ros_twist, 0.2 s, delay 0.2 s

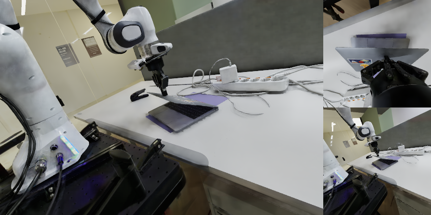R 431 -65 111, 0 0 -100, 31 95 0, 0. Camera -30 -608 320, 57 74 -35, 68 -67 -31

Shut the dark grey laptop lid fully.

twist: {linear: {x: -0.021, y: 0.008, z: -0.085}, angular: {x: 0.00, y: 0.00, z: 0.00}}
gripper: {position: 0.000}
